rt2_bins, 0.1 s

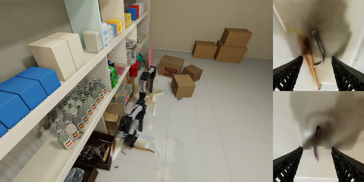R 67 7 16, 1 2 -100, 2 -100 -2, 76. L 42 571 13, -3 0 -100, -15 -99 0, 75. Camera -180 1265 1370, 19 -75 -64, -97 -25 0

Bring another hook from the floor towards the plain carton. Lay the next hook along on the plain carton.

0 128 128 128 129 128 128 47 128 128 128 127 128 128 49
